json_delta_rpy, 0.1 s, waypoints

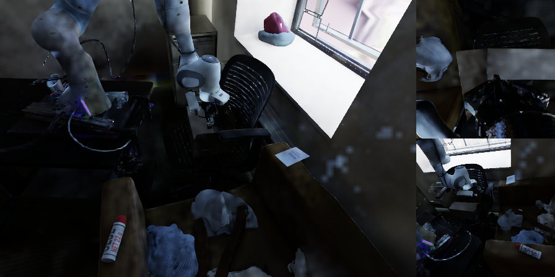R 508 52 167, 1 0 -100, -25 97 0, 0. Camera 541 -798 868, -3 73 -68, 100 5 0

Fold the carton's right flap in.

{"arm": {"position": {"x": -4.7, "y": -13.1, "z": 24.4}, "rotation": {"roll": 0.1, "pitch": 0.3, "yaw": 0.2}}}
